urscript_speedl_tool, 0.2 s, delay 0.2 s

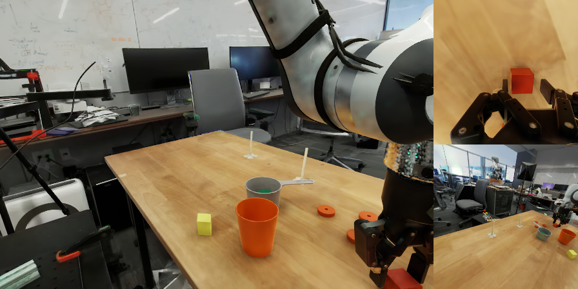R 242 299 265, -2 100 2, -100 -2 -8, 56. Camera 326, -2 30 95, 100 6 0

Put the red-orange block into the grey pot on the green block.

speedl(in_tool([0.000, 0.000, 0.000, 0.00, -0.01, 0.02]), a=5)
rq_move(93)
